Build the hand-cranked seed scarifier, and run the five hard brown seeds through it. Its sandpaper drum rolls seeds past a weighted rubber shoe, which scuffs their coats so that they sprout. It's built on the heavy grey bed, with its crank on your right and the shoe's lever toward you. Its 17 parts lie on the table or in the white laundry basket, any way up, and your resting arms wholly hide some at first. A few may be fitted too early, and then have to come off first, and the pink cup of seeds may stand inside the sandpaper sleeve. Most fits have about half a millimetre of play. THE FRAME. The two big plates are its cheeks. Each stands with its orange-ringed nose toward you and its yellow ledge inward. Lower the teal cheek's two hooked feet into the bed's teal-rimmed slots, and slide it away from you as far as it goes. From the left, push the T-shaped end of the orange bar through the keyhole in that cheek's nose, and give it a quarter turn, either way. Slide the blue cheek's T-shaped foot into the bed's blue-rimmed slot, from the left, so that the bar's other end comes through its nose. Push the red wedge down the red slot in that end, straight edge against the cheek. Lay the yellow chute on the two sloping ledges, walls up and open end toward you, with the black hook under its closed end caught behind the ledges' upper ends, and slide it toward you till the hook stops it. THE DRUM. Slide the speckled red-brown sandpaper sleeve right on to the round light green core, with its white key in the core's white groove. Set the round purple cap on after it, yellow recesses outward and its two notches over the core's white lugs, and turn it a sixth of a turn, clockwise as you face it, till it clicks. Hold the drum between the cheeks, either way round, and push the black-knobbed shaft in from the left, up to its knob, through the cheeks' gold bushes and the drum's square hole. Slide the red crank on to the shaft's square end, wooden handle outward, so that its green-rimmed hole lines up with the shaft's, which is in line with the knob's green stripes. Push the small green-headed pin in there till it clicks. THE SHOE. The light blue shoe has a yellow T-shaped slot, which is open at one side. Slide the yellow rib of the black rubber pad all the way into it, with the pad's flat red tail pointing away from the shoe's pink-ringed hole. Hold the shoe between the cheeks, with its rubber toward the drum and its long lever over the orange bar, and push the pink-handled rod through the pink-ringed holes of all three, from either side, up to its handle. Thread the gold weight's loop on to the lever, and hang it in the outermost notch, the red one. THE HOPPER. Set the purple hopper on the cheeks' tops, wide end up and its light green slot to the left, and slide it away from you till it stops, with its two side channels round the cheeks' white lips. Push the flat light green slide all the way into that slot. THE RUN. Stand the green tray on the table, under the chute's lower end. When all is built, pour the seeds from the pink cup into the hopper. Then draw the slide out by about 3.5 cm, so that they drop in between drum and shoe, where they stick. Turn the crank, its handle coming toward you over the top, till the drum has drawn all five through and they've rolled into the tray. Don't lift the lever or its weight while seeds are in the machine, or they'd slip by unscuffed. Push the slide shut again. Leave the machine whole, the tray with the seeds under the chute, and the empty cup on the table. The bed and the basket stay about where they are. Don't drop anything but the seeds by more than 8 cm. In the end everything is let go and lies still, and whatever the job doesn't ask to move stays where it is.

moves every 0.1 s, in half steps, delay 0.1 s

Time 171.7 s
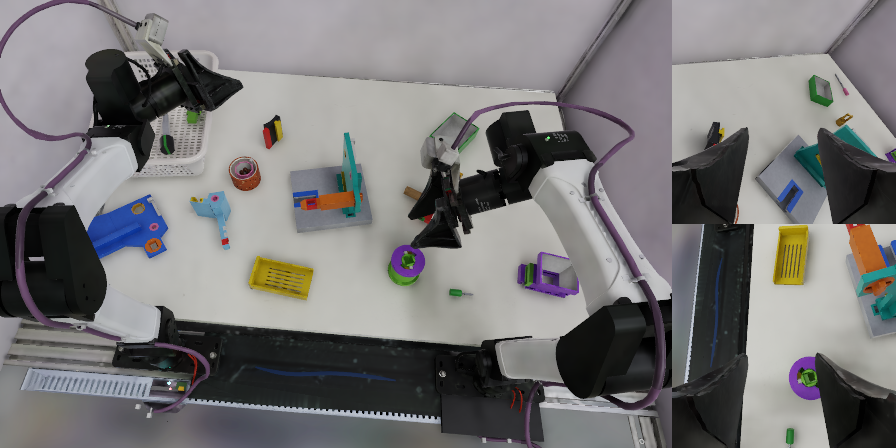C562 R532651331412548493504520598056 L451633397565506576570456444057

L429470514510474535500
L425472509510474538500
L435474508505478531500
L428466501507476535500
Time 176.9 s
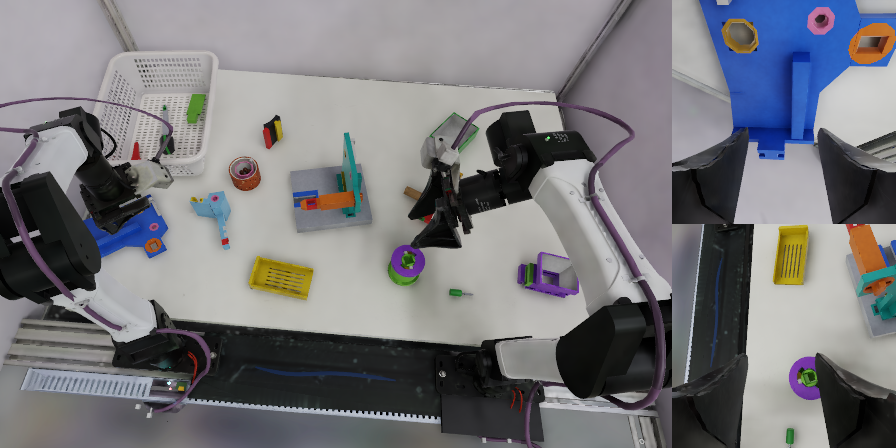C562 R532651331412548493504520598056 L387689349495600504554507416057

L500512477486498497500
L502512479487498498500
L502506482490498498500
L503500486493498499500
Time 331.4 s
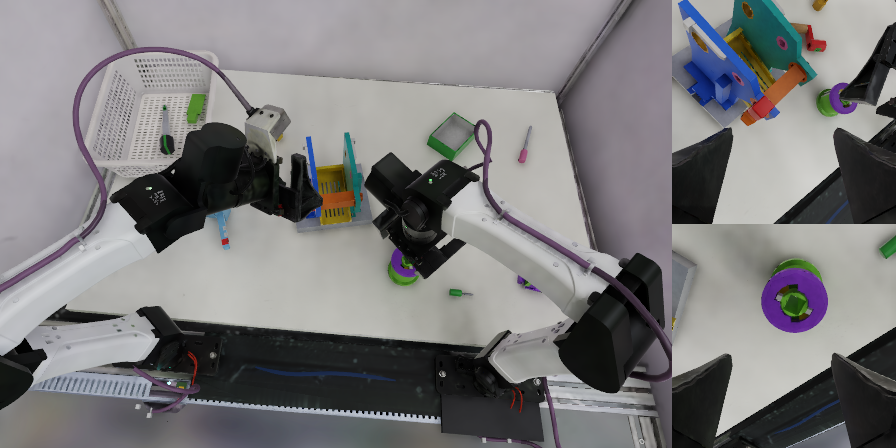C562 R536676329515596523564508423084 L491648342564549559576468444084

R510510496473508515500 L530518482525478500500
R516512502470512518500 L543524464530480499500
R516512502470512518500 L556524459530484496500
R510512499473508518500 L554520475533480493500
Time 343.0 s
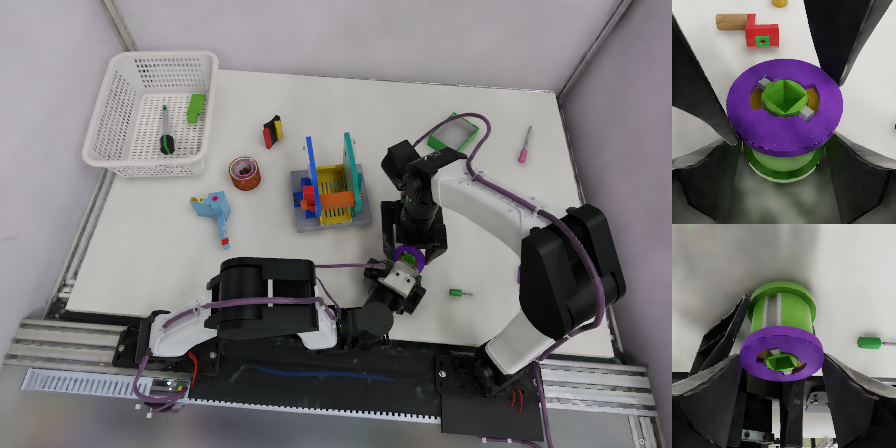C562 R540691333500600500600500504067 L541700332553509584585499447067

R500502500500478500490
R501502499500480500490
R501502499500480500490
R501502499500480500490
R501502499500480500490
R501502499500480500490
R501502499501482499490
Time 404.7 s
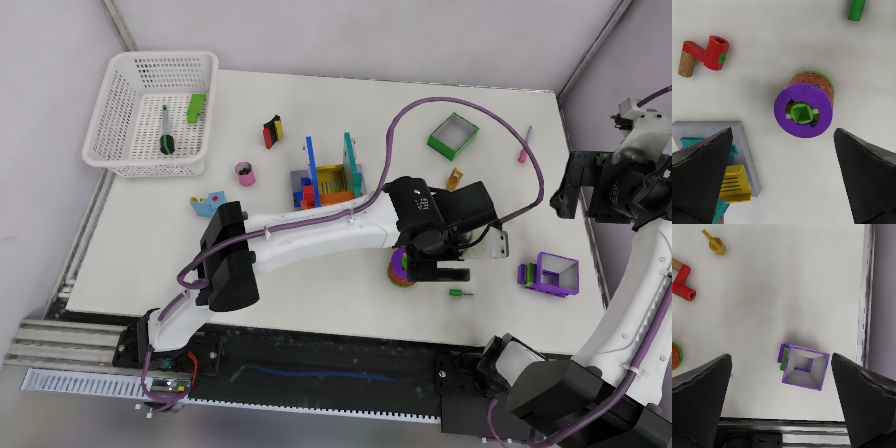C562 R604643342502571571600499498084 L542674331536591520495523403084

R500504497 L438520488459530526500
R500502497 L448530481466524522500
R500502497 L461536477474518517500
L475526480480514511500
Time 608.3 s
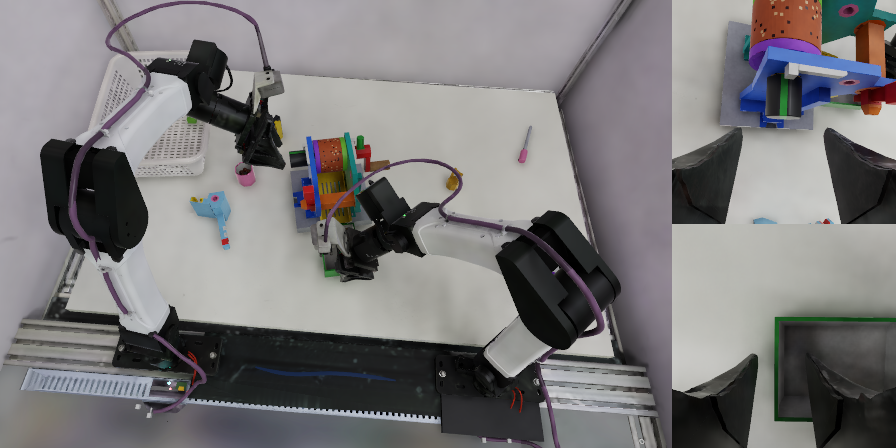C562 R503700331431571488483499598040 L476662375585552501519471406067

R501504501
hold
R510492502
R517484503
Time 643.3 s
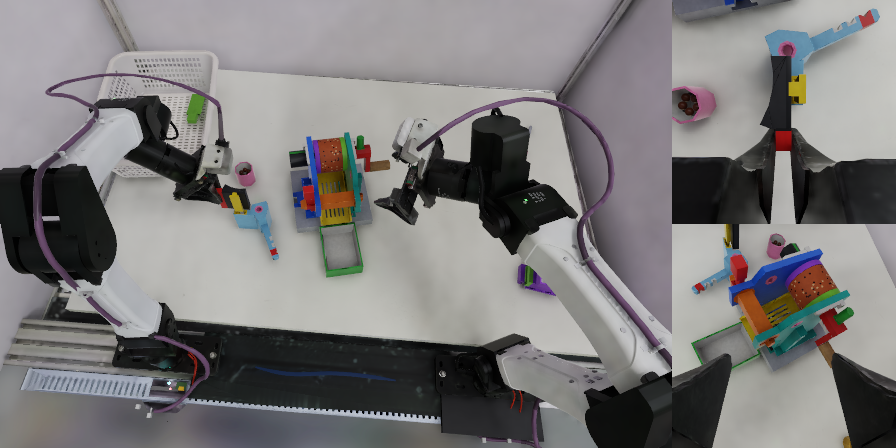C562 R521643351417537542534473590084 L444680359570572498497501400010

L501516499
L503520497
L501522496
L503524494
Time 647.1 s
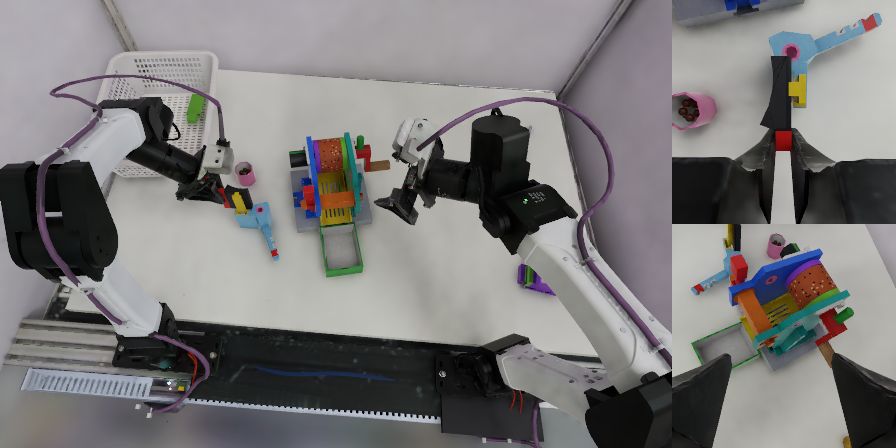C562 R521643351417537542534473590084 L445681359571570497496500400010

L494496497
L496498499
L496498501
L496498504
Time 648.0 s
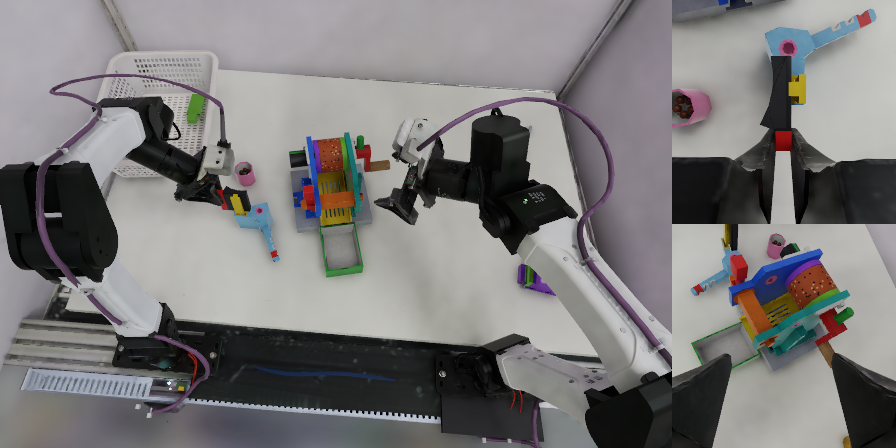C562 R521643351417537542534473590084 L444681358569573496495499400010

L504496504
L507496504503500494490
L507496504503500494490
L504494501500500497490
L501494499500500500490
L500494497
L500494497
L499494499
L500494497
L500494497
L500494497
L504496501500500497490
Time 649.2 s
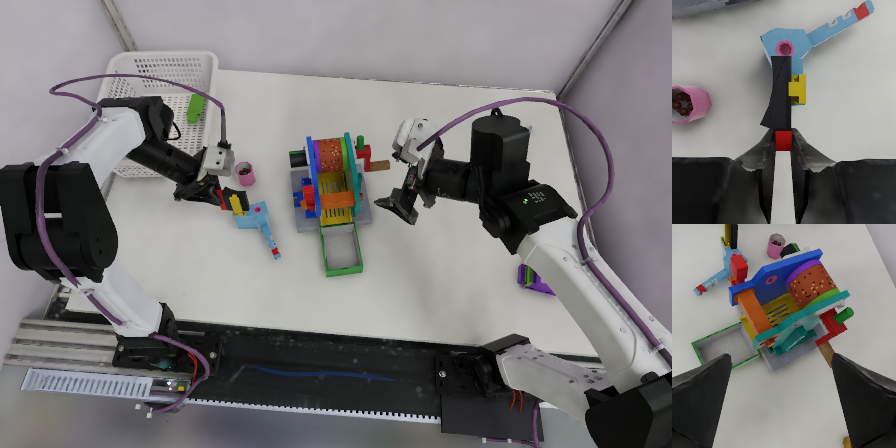C562 R521643351417537542534473590084 L443681358568573496495499400010

L507498504501498493490
L507498504501498493490
L507498504501498493490
L508498503501500493490
L508498503501500493490
L508498503501500493490
L508498503500500494490
L506500503
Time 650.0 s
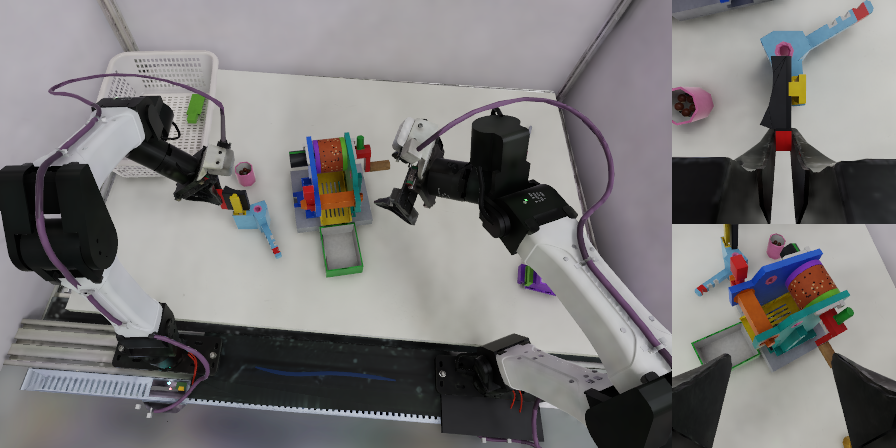C562 R521643351417537542534473590084 L444681358569572497495500400010

L504500501
hold
hold
hold
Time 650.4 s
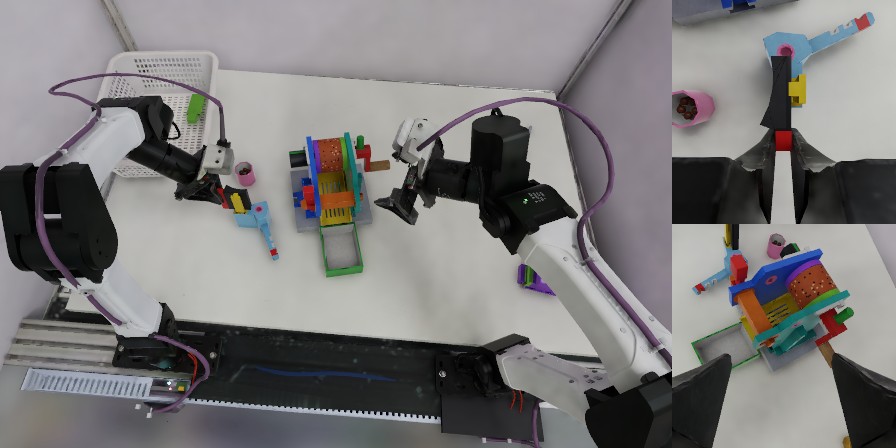C562 R521643351417537542534473590084 L445681358570571497495500400010

hold
hold
hold
hold
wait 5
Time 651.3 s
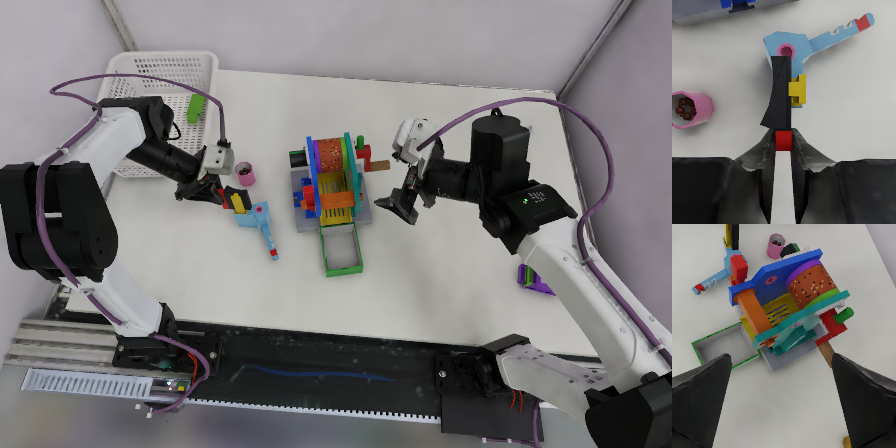C562 R521643351417537542534473590085 L445681358570571496495500400010

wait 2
L500500500503500500490
L500502500
L500504500504500501490
L500506497
L501510496
L500512492
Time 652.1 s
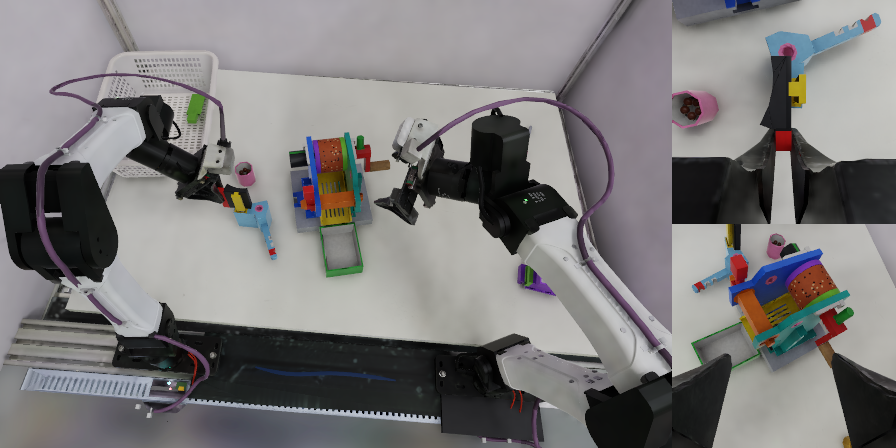C562 R521643351417537542534473590085 L445681360570571498495502400010

L499516490
L499516490
L499518490
L500516489
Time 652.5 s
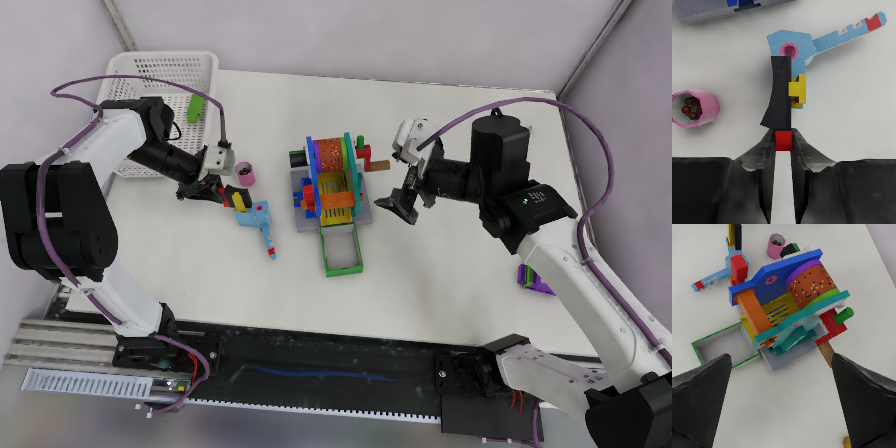C562 R521643351417537542534473590085 L445682360570571498495502400010

L500514489
L500514489
L499512490
L499512490
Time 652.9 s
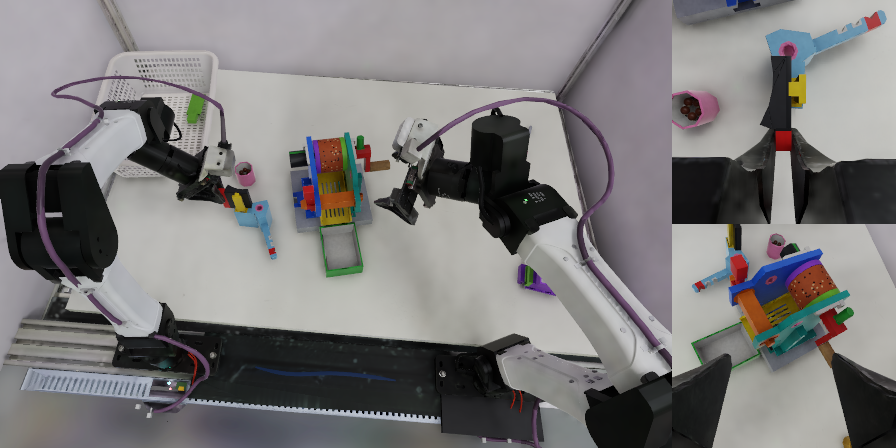C562 R521643351417537542534473590085 L445683359570571498495502400010

L499510490
L499504493
L499500496
L497496497
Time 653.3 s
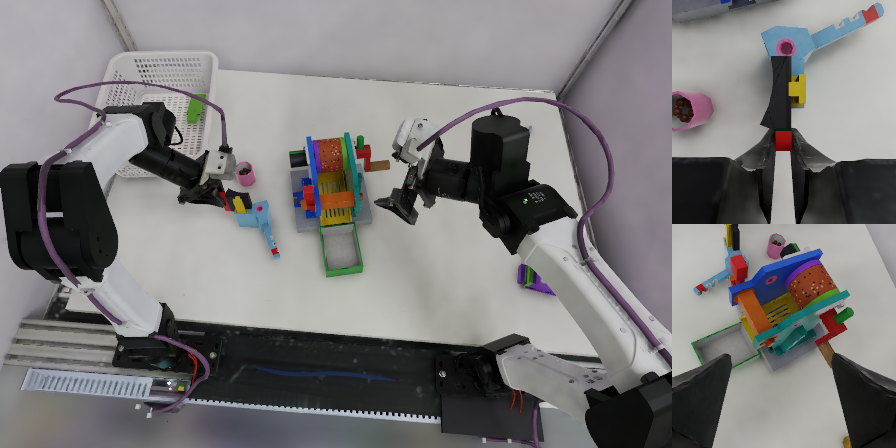C562 R521643351417537542534473590085 L445684359570571498495502400010

L497496497
L497496497
L497496497
L499496496
L497498497
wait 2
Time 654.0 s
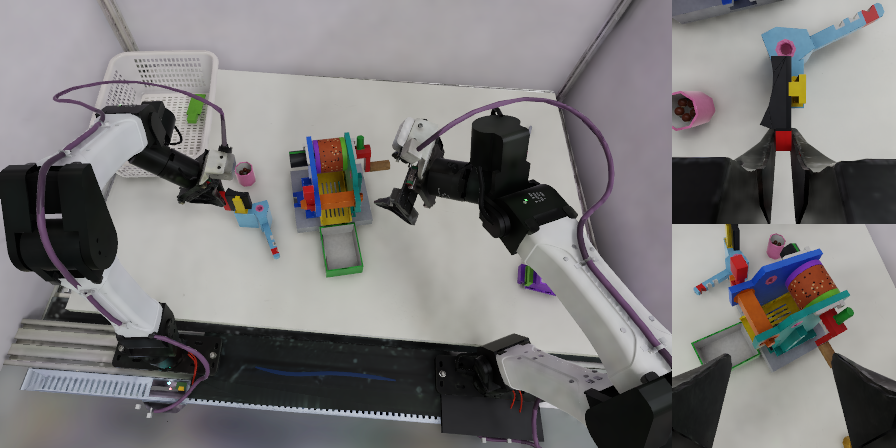C562 R521643351417537542534473590085 L445684359570571498495502400010

hold
L499510499500500503490
L499518501
L499520501
L496524504
L497526506503498503490
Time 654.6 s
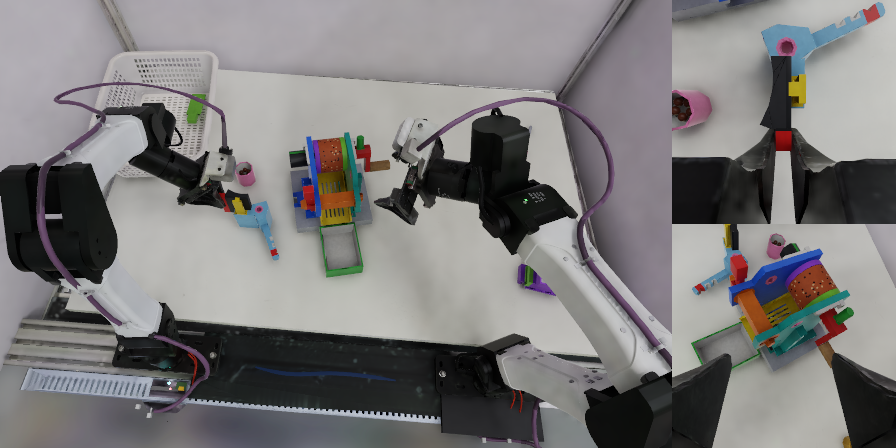C562 R521643351417537542534473590085 L444685358570572498495502400010

L497528506
L499528507
L497526508
L497522508
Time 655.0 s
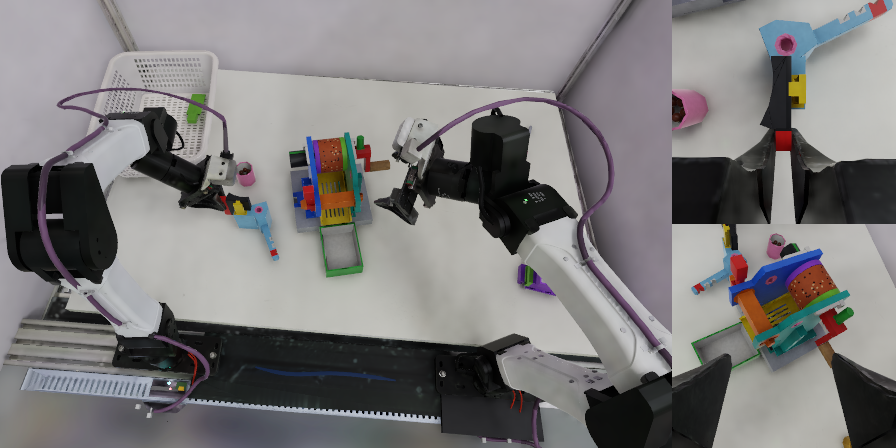C562 R521643351417537542534473590085 L444687358569572499495503400010

L497520506
L497518506
L497518506
L497516506
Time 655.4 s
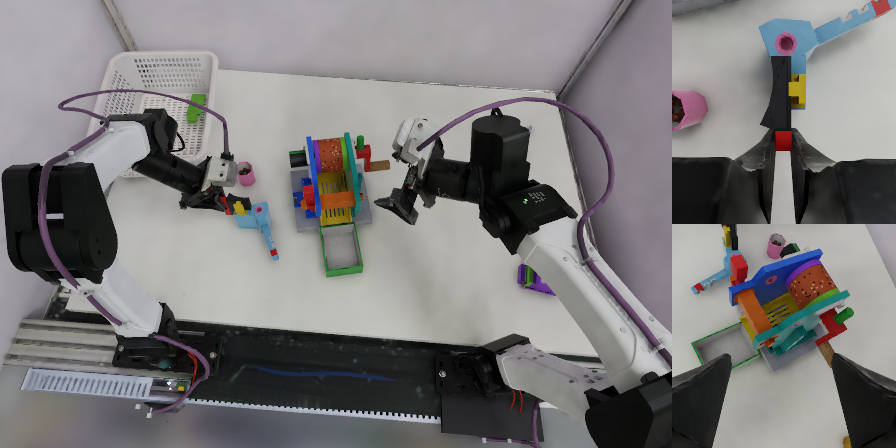C562 R521643351417537542534473590085 L444688358569572499495503400010

L497516506
L497514506
L497514506
L499514504
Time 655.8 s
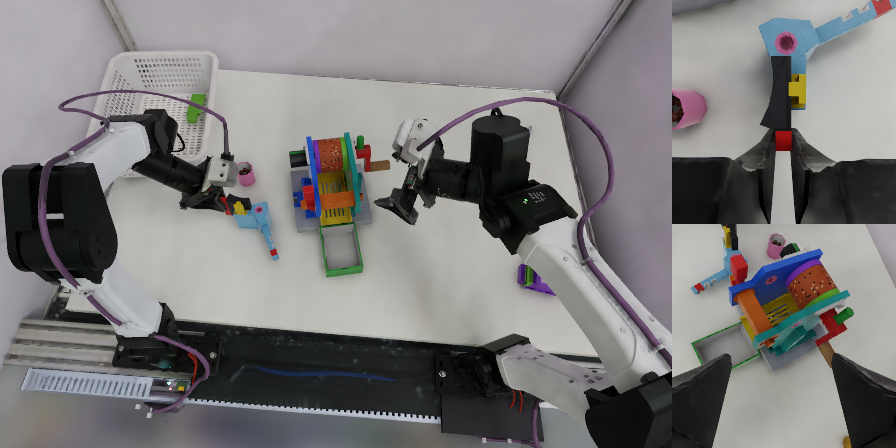C562 R521643351417537542534473590085 L444688358569572499496503400010

L497512503
L497512503
L497510503
hold
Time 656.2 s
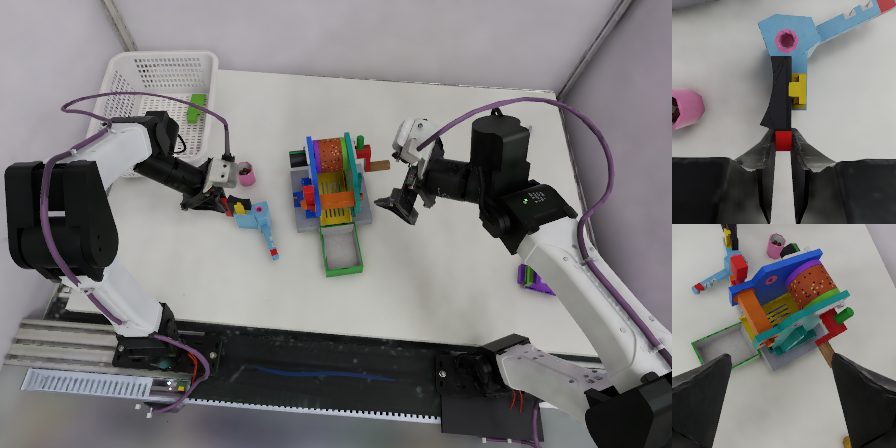C562 R521643351417537542534473590085 L444691358569572499496502400010

L500490503
L500488503
L500488503
L500488503
L500488503
L500500503
L500508503500500497490
L499516501
L501518501
L501522501
L500528500497500497490
L501532499
L501538499
L501542499
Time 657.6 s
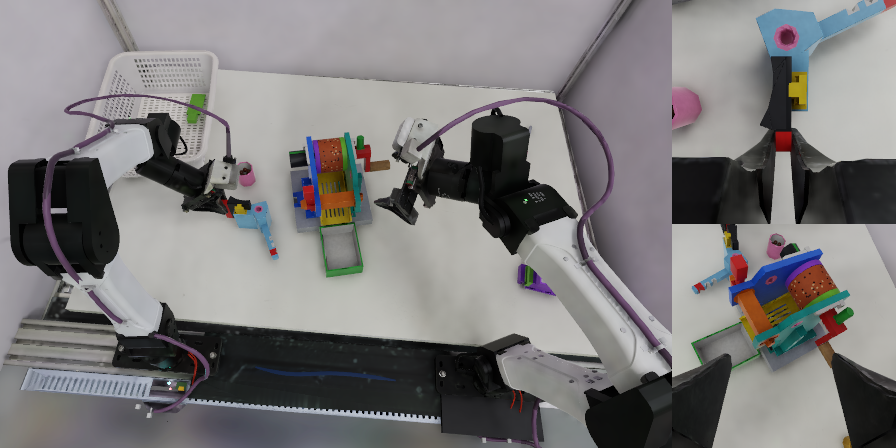C562 R521643351417537542534473590085 L444692358569572499496502400010

L501536499
L500524500
L501518499
L501516499
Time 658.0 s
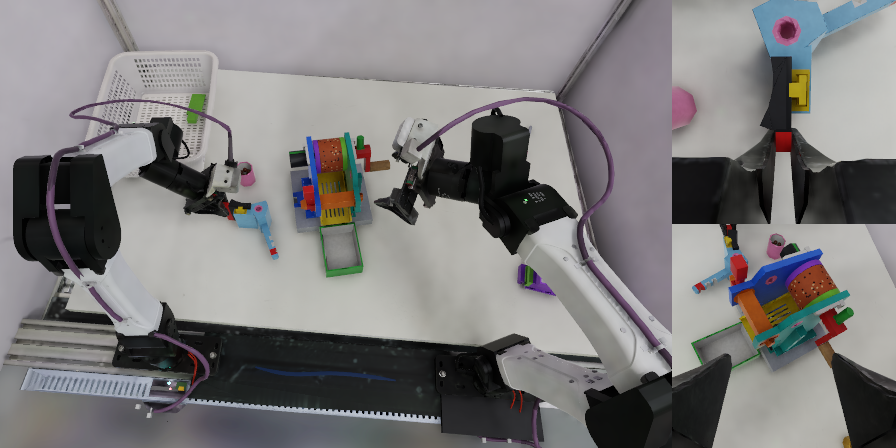C562 R521643351417537542534473590085 L444695359569573498496502400010

L501516499
L501516499
L501514499
L501508499
hold
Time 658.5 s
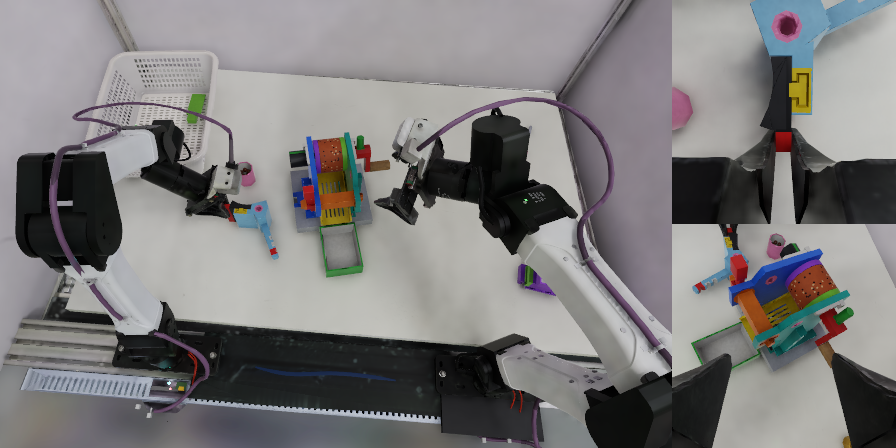C562 R521643351417537542534473590085 L444697359569572498496501400010

hold
hold
hold
hold
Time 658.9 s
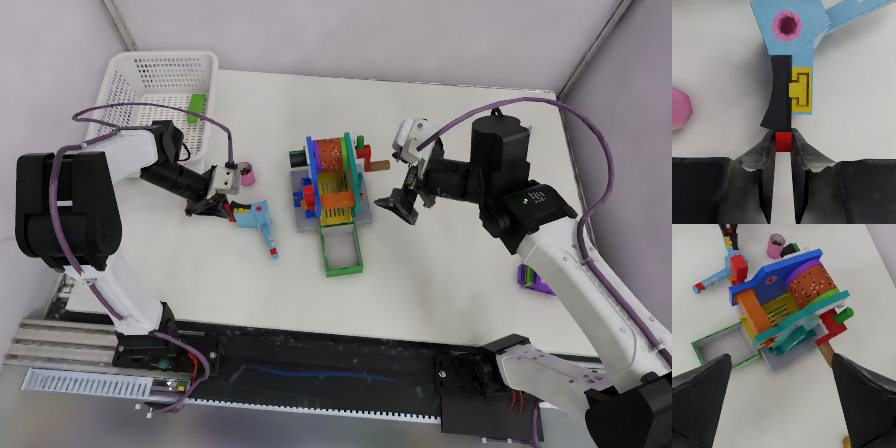C562 R521643351417537542534473590085 L444697359569572498496501400010

L501500499499500499536
L501500499499500499536
L501500499499500499532
L501496499
L501494499
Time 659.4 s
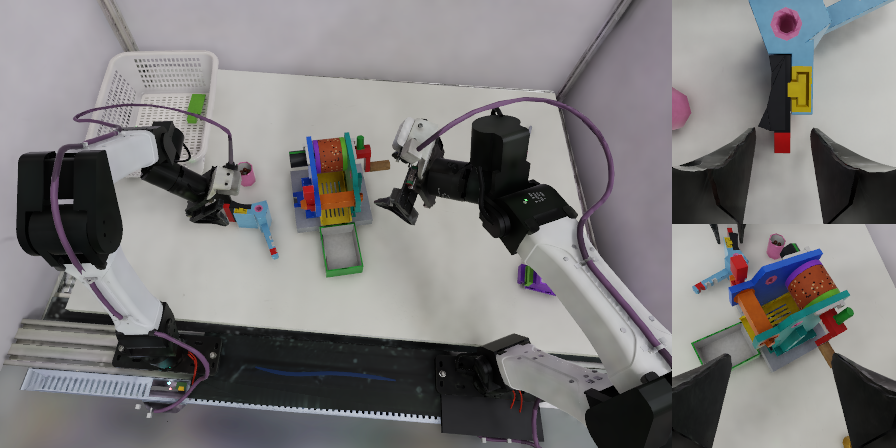C562 R521643351417537542534473590085 L444698359569572498496501400045

L501496499
L501496499
L493486499
L484476501501500501500
L473462501
L463448505
L456434510
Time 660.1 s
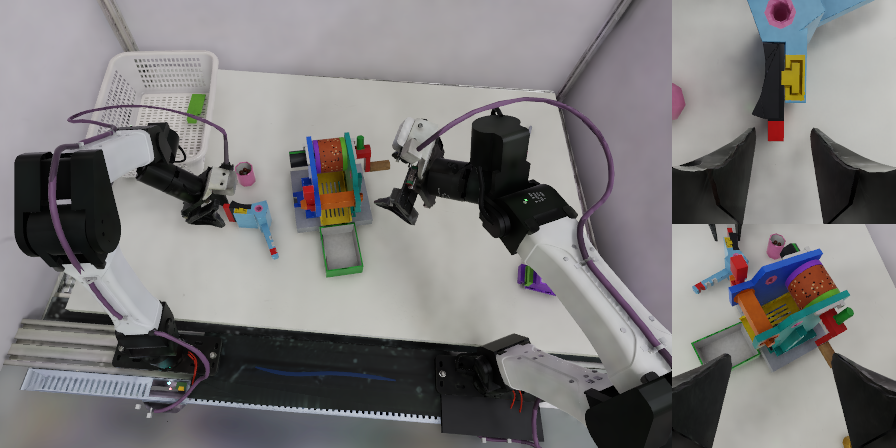C562 R521643351417537542534473590085 L441696358570572497497499400045

L453430507
L462438498
L469446494500504506500
L480462491500504506500
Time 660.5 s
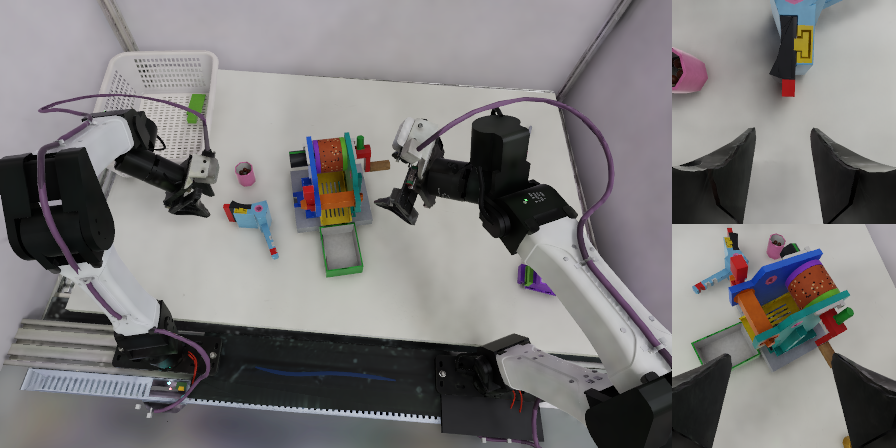C562 R521643351417537542534473590085 L435689360571571499498501400045

L489470494500504506500
L490478496501504507500
L492480500503504506500
L490480504504504507500
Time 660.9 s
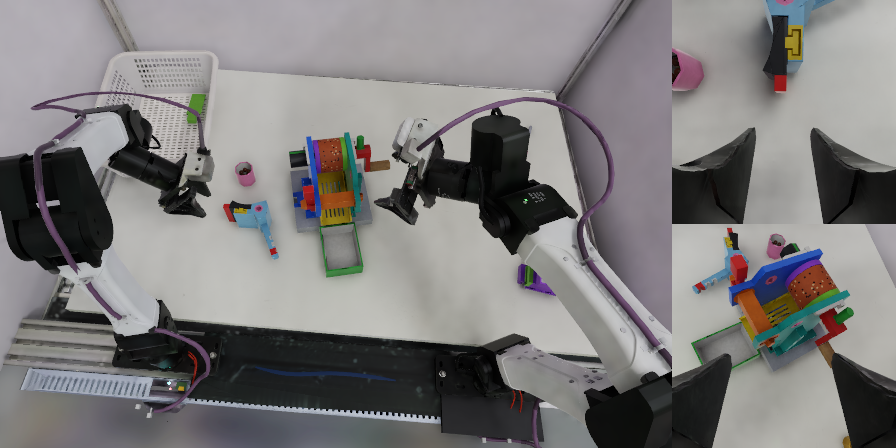C562 R521643351417537542534473590085 L434687358571570497497499400045

L489482506504502507500
L490484504504502507500
L494490500
L496496499
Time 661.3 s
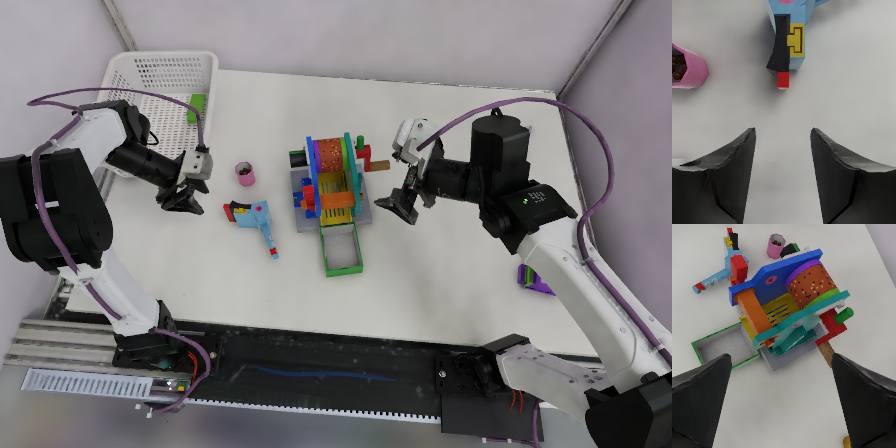C562 R521643351417537542534473590085 L433685359569572498496501400045

hold
hold
hold
hold
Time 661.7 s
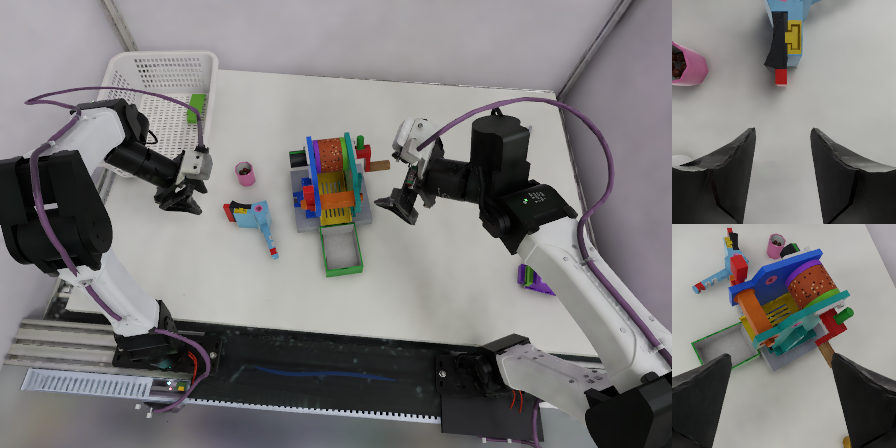C562 R521643351417537542534473590085 L433685359568573497495501400045

L511492494503506506500
L520482489504514513500
L531468480508524523500
L541456474511530531500
L538450468514532537500
L530450465515530538500
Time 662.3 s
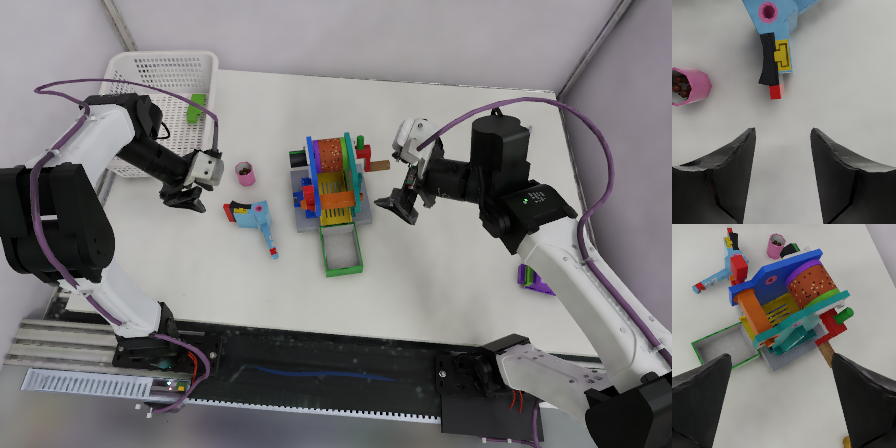C562 R521643351417537542534473590085 L439679356558581494479508403045

L523454463514526540500
L519458462514524540500
L519464462517524540505
L517466463518524541505
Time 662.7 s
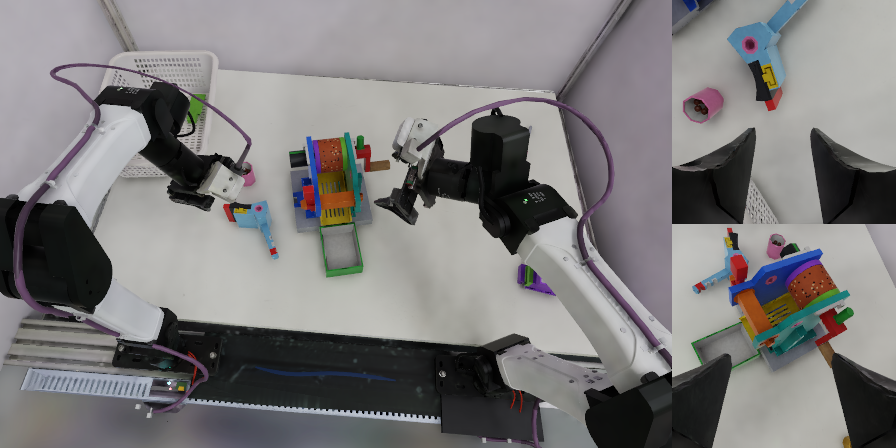C562 R521643351417537542534473590085 L444671351542591494460513409046

L516472468521522541506
L514478472521522541500
L516492479522520543500
L517504483522520543500
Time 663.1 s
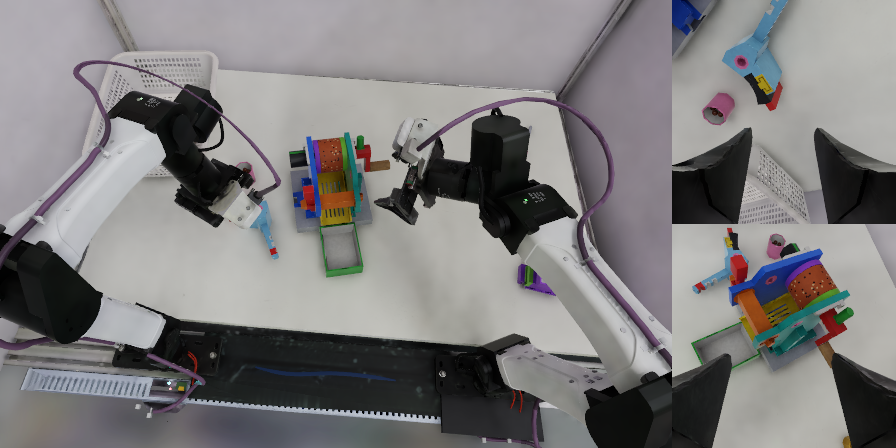C562 R521643351417537542534473590085 L448665346524597500443514419051

L521522487522520543500
L523536492522520543500
L528550495525520543500
L535554499529520541500
